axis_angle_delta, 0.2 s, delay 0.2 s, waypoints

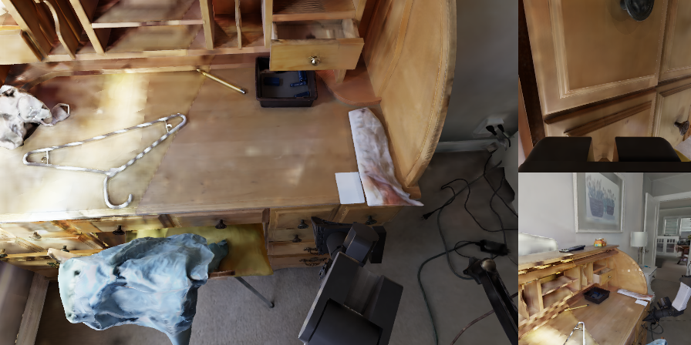R 460 -175 91, 83 -4 -56, -56 0 -83, 0. Camera 156 -11 912, 48 -3 -87, -6 -100 0

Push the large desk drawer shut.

position: 1.6 0.9 0.8; rotation: 0.50 -0.66 0.55 2.8
